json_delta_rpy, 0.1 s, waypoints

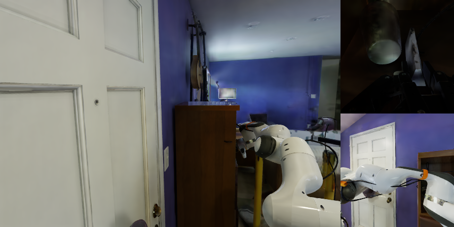R 678 461 -366, -27 88 -39, 96 29 0, 27. Camera -619 115 106, 87 47 -13, 47 -88 -3

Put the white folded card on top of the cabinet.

{"arm": {"position": {"x": 1.3, "y": 2.8, "z": 0.5}, "rotation": {"roll": 0.2, "pitch": 0.3, "yaw": 0.0}, "grip": 0.00}}
